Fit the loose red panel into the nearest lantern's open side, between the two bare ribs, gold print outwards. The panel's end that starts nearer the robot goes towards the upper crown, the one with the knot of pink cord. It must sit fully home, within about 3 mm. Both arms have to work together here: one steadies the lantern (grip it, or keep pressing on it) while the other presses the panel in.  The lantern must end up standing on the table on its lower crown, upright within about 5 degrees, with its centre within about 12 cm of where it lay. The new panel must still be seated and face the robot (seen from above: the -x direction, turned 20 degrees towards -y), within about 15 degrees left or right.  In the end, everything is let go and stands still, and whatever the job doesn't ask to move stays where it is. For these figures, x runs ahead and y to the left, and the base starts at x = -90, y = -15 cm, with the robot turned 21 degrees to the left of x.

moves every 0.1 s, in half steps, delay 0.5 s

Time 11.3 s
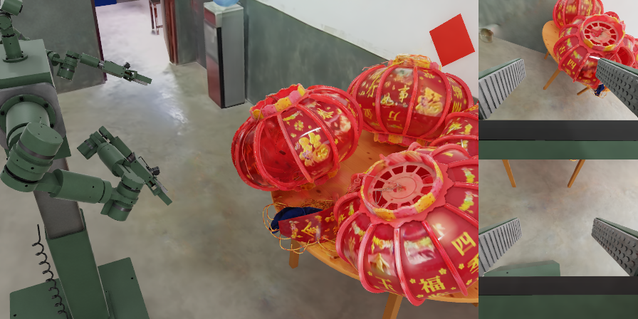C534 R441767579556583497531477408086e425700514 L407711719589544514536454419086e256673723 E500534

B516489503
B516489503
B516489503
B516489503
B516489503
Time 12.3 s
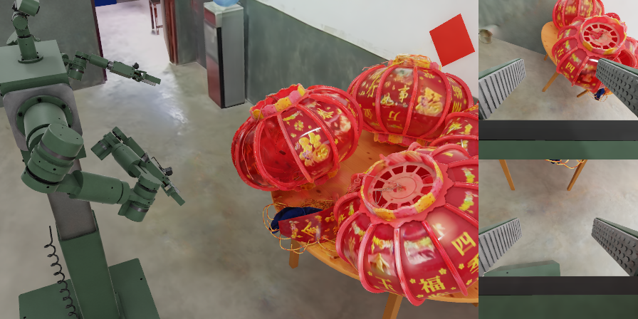C534 R452767578556583498532477408086e438700514 L417711718588544516537454420086e265673720 E500534

B516490502
B516490503
B516490503
B516489503
B516489503
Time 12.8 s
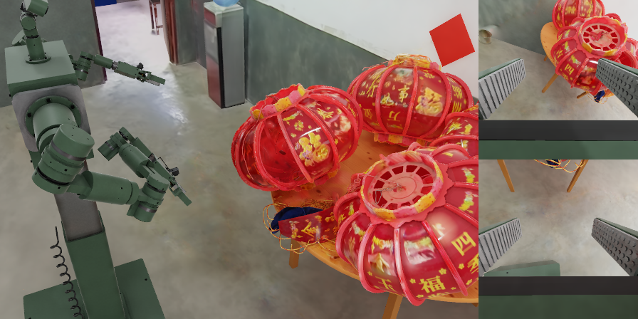C534 R459767578556583498533477408086e445700513 L423711717588544516538454420086e271673719 E500534

B516489503
B516489503
B516489503
B516489503
B516489502
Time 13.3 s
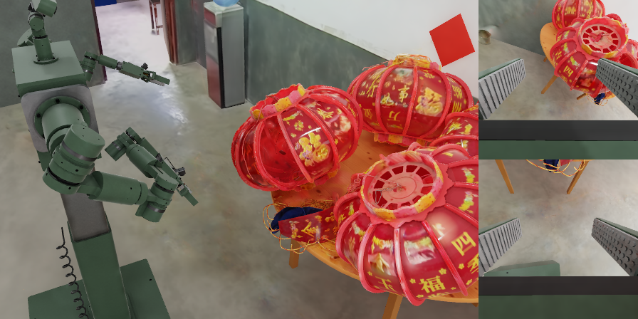C534 R465767578556583499533477409086e451700513 L428711717588544517538454420086e276673717 E500534

B516489502
B516489503
B516489503
B516489503
B516489503
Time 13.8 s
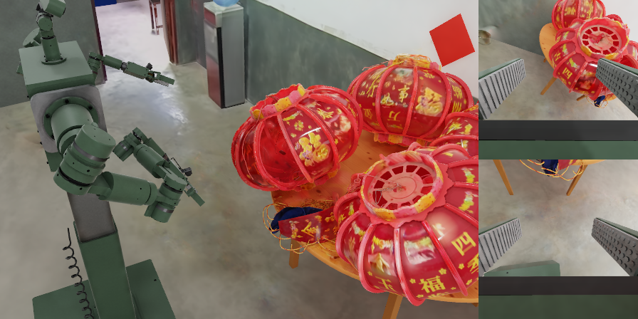C534 R470767578556583499534477409086e457700513 L432711717588544517539454420086e281673716 E500534

B516489503
B516489503
B516490503
B516490503
B516490502
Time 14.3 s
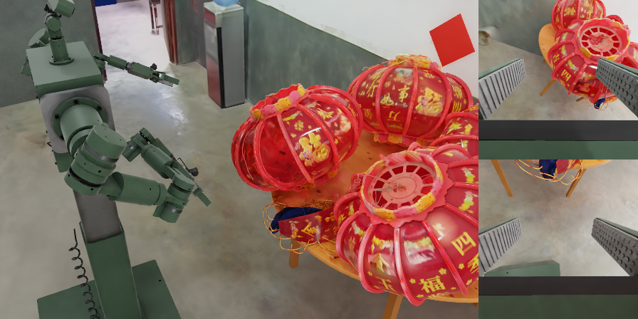C534 R477767578556583500534477409086e464700513 L438711716588544518539454421086e286673715 E500534

B516489502
B516489503
B516489503
B516489503
B515489503
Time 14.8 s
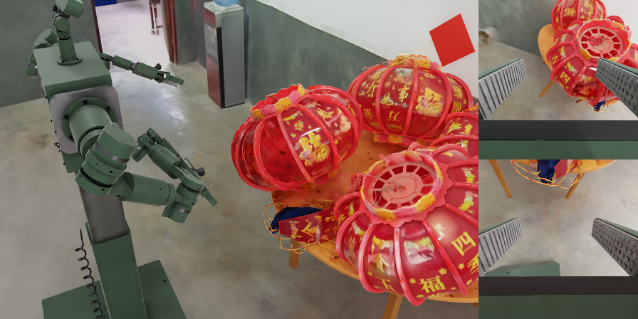C534 R482767578556583500535477409086e470700513 L442711716588544518540454421086e291673714 E500534

B515489503
B516489503
B516489503
B516489502
B516489502
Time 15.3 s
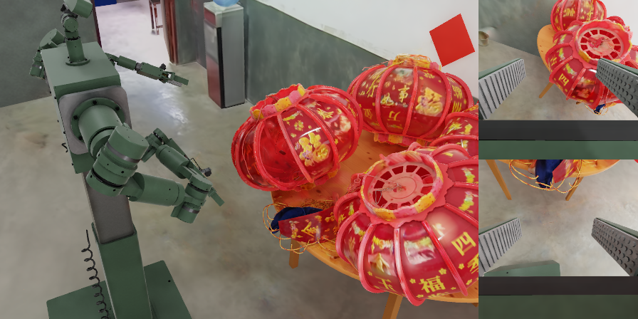C534 R489767578556583500536477410086e477700513 L448711716588544519540454421086e297673712 E500534

B516489503
B516489503
B516489503
B516489503
B516490503
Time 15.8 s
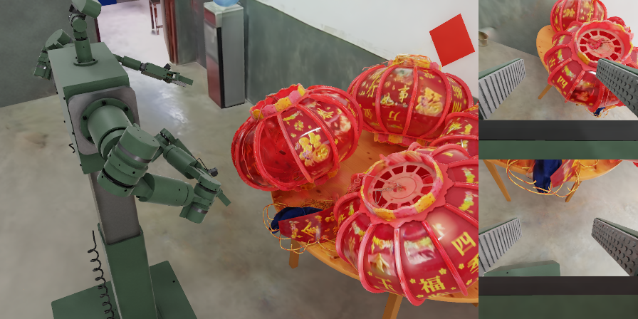C534 R494767578556583501536477410086e482700512 L453711715588544519541454421086e301673711 E500534

B516490503
B516490502
B516489503
B516489503
B516489503
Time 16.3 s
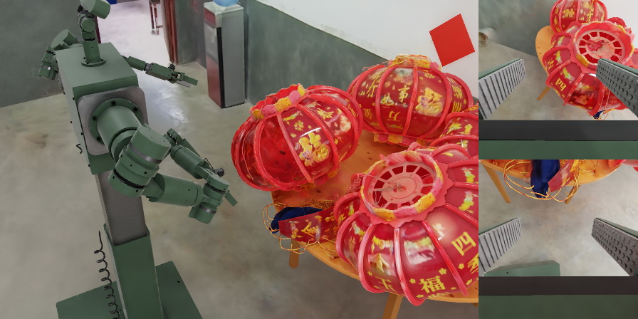C534 R500767578556583501537477410086e489700512 L458711715587544520541454422086e306673710 E500534

B516489503
B516489502
B516489503
B516489503
B516489503
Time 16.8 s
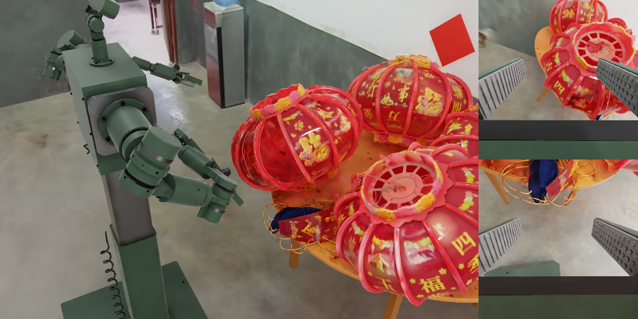C534 R506767578556583501537477410086e495700512 L463711715587544521542454422086e311673709 E500534

B516489503
B516489503
B516489503
B516489502
B515489502
